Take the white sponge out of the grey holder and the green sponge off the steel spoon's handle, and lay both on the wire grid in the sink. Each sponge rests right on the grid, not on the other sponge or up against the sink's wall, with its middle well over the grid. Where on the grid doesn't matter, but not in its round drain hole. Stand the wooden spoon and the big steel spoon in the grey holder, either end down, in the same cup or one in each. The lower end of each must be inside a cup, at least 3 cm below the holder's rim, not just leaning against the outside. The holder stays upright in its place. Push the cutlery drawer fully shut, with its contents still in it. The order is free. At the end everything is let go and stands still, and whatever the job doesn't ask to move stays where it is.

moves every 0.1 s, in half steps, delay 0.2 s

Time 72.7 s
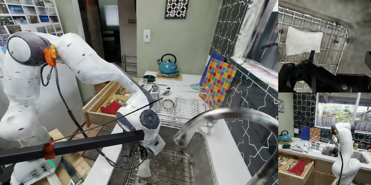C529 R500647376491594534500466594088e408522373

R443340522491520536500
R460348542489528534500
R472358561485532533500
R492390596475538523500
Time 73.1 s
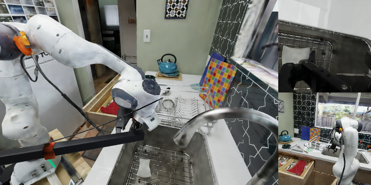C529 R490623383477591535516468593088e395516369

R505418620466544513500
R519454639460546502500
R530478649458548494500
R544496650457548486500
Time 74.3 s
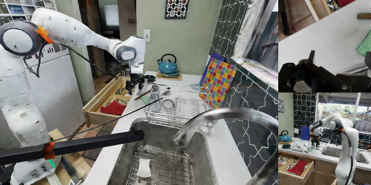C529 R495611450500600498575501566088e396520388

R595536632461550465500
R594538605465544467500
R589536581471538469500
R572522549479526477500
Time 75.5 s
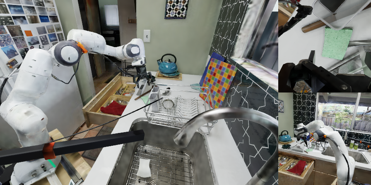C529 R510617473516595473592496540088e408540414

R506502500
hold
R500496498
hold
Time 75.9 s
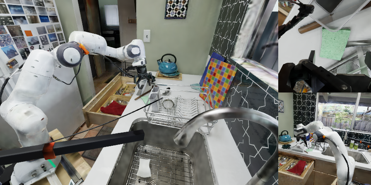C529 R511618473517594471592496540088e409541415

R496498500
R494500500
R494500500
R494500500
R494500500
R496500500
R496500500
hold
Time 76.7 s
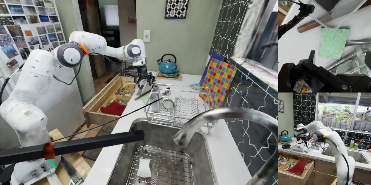C529 R511618473517594472592496539088e409541414

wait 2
R502524490
R507548484500498500500
R511570478
R517582477
R519578479500496496500
R519572483
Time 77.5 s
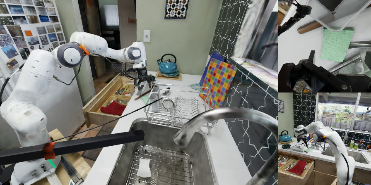C529 R512626469515594471592497539088e410541414

R518562489
R518554491
R520548491
R522546491
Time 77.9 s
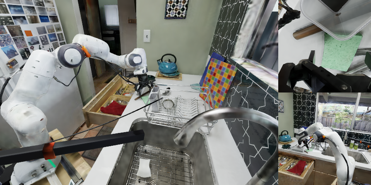C529 R512634467515594471592497539088e410542414

R520536495
R518526497
R516516501500498496460
R514512503500498496460
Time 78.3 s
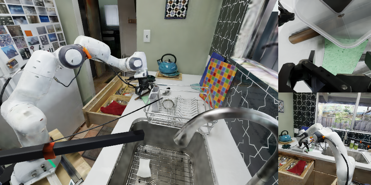C529 R513638466515594471592497539087e411543415

R514510503500498496460
R514510503500498496460
R514510503500498496460
R512510502500498496460
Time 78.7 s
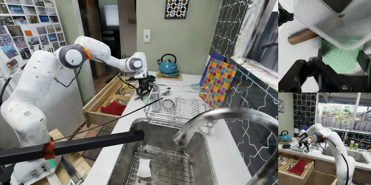C529 R514638466516594471592497540061e411543415

R510508502500498498460
R508508500500498498460
R506506500
R506506500
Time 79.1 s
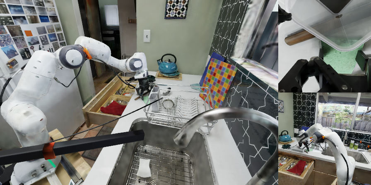C529 R514639466517594471591496540061e411543415

R504506500
R502506500
R502506500
R502506498
R502506498
R502506498
R502506498
R502506498
R502506498
R500506498
R500506498
R500500500504500502490
R498494500508500504490
R484492497510500506490
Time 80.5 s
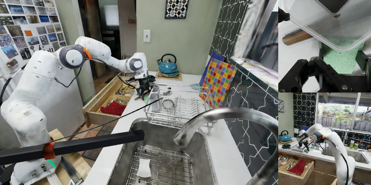C529 R515639466518594472591495541061e411543415

R468490495510498506490
R447478482506498510490
R429464471505496514490
R406444456501494518490
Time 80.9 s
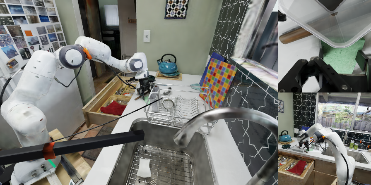C529 R515638466518595474590494543061e410541413

R390426448499494520490
R378398447495494526490
R374376447491494530490
R376364445489492532490
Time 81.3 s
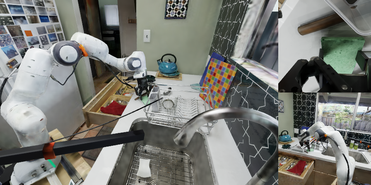C529 R506631460512595472589502545061e406535409

R380362445487492535490
R397370424487486537490
R414374407487482537490
R449390382489476534490
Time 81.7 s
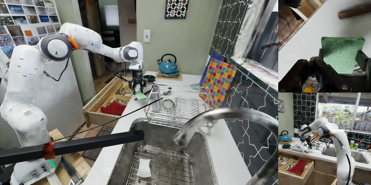C529 R493615451499594466585519550061e402528402

R477404361489474530490
R498418344491472528490
R504428340493470528490
R504436338493468526490
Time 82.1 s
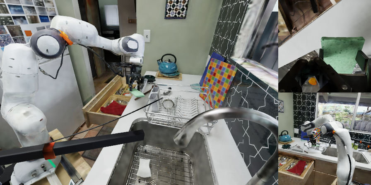C529 R494603432491592461574532559061e401524395

R500442340493466526490
R502458342493464522490
R504470344495462520490
R512494347495460514490
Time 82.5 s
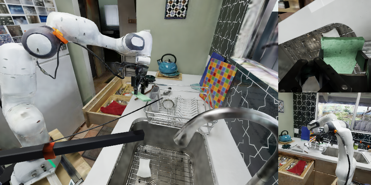C529 R500598411489589456561541568061e401522390

R520514353496458510490
R525536361498458504490
R527552369500456500490
R527562375500456498490
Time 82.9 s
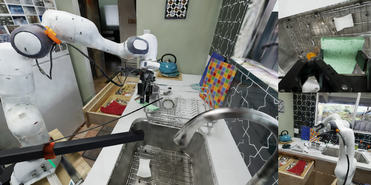C529 R510602385496586450542547578061e400520383

R527564379500456498490
R528566383502456496490
R530566385502456496490
R532576395506456496490
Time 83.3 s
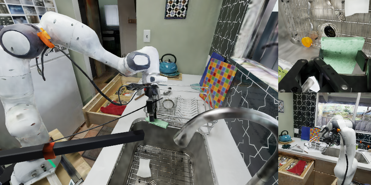C529 R519614365510585449524548584061e401519378

R534586403510456496490
R537604425516456497490
R542620442518458499490
R541636472526462501490
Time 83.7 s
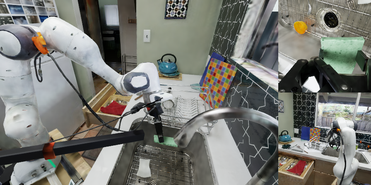C529 R526626351523587456507544590061e404520376

R542646494532464503490
R543650514536466505490
R543650524538468505490
R545646530540468504490
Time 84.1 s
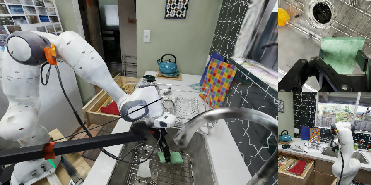C529 R532652346530593477485528595061e418528372

R553642532542470502490
R555630530538472503490
R557622528536476501490
R551596526526484499490
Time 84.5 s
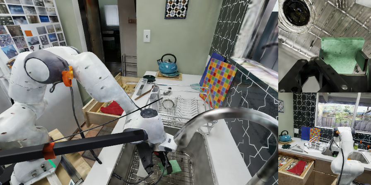C529 R535676349528596500469509595061e431540361

R543572524518490497490
R535550525512496496490
R529536527508498496490
R525514525506500498490
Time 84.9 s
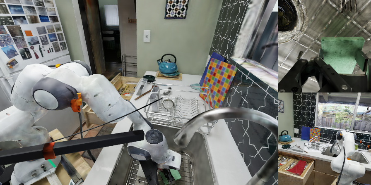C529 R538691349527596508464502593061e438550353

R521498521
R517492519
R515492519
R515492519506500500527
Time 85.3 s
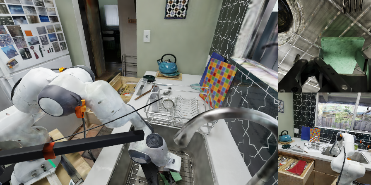C529 R539693349528596508464503593061e440553352

R515492519506500500527
R511492520504500500527
R504494512504498502520
R500492504502498502510
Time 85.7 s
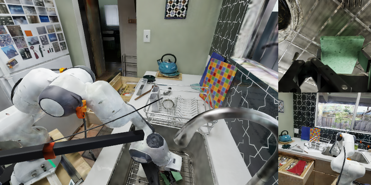C529 R541693352529595510465501594083e440553352

R498492498
R498492496
R496494498
R496496498
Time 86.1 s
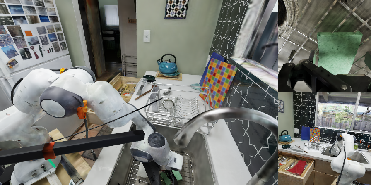C529 R542693352529595511464500593088e440554352

R496496500
R496496500
R496496500
R496496500
R496496500
R496496500
R496496500
R494498500
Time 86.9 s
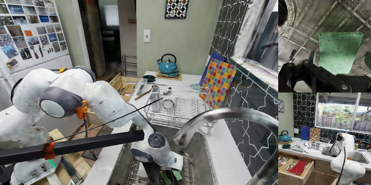C529 R542692352529595511464500593088e440553351

R494500500
R494500500
R496500500
hold
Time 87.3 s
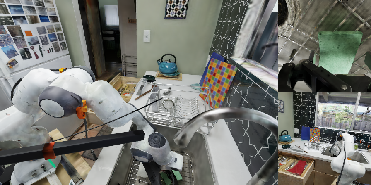C529 R541692352528595511464500593088e440553352

hold
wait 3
R496472498
R494442498
R480406503496500500500
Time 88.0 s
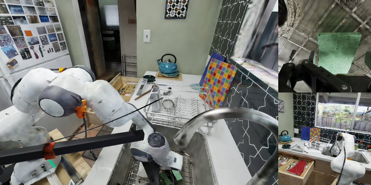C529 R541691352528595511464500593088e439551352

R466382507
R439370522490500504465
R417366533484502507465
R398370544478502509468
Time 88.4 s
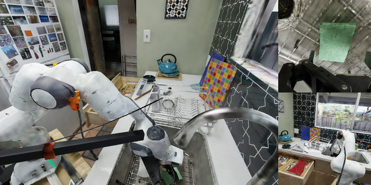C529 R538675353529595509462503593080e431541356

R388370552476502509479
R382374559478504507489
R382378559480506505500
R382384563484510503500
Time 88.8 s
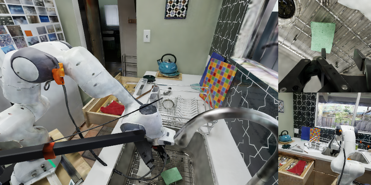C529 R526659360525597500460510591053e417528364

R383390569486514503500
R385400578492518500500
R387406586496522498500
R398414598500524496500
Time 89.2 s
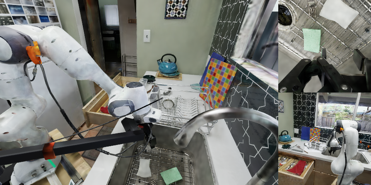C529 R510643371522597492464516592053e397517369

R406420610504524496500
R429430627506518494500
R447440638508514494500
R476452649510508494500
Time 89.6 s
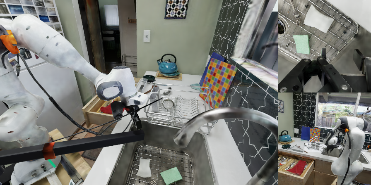C529 R494630390523597491474515595053e379513369

R496464656512504496500
R520474661514500497500
R538480667516498497500
R556486670516494497500
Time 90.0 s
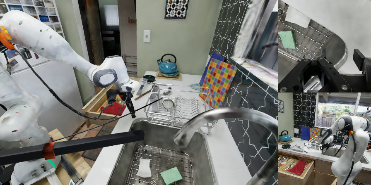C529 R490625409526596495474512596053e375512370

R567494676518492495500
R581500677520490487500
R593506679523490477500
R605512674525488467500
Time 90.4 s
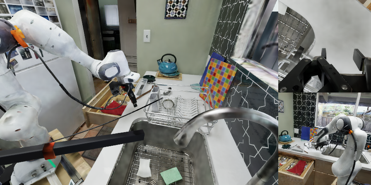C529 R495621434531595506467505594053e382514375

R610516666525486461500
R604518646523488463500
R593518629521490467500
R571514589515494477500
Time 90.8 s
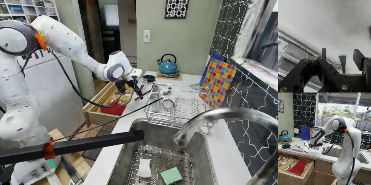C529 R505622453545588517461502592053e391516379

R552508560512498488500
R538502541508500494500
R529496531506500494500
R525496529504500496500
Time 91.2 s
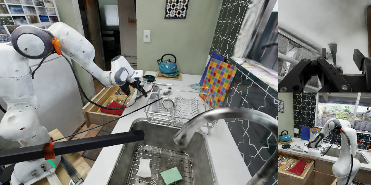C529 R511624460551583522459501591053e399519383

R521498527
R519502523
R515506517
R510506510
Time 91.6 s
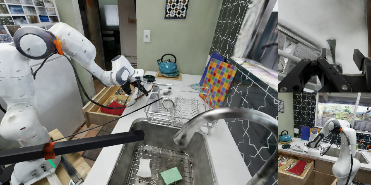C529 R513623463552582523459500591053e400520384

R504504502
hold
R498496496
R496494498
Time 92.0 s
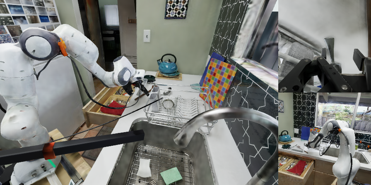C529 R515624464552582524459500591053e402521385

R496496498
R496496496
R496496496
R494496496
R496496496
R494498496
R494498496
R494500496
R494502496
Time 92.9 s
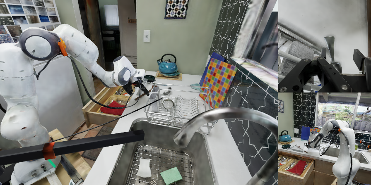C529 R515624464553582524459500591053e402521385

R494504496
R494504496
R496502496
hold
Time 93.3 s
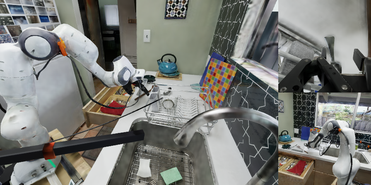C529 R514624464553582524459500591053e401521385

hold
hold
hold
hold
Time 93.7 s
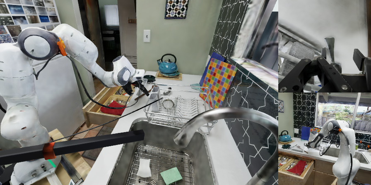C529 R514624464553582524459500591053e401521385

R516516505502502496500
R530530511504502494500
R545544518506504490500
R557554528508504490500
R563558534508502490500
R563556538506500490500
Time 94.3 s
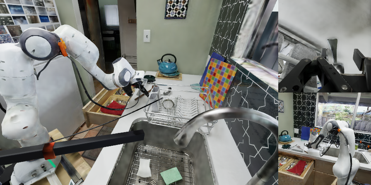C529 R516627463556580523461501592053e404522387

R557550538504500492500
R551546536504500494500
R541540532504498496500
R533536529504498496500
